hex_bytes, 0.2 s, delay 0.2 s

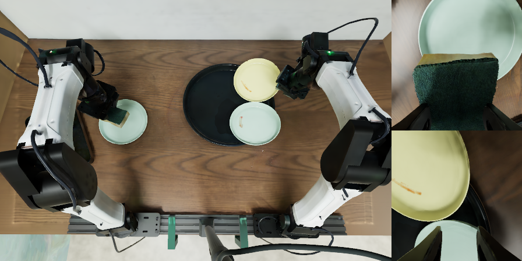R 301 664 380, -9 96 26, 83 22 -51, 29. L -273 619 274, 1 100 -2, 39 1 92, 42. Camera 787, 0 95 32, 100 0 0

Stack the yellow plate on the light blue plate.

81380C86180A80B80BAD3800800800800800800AA1
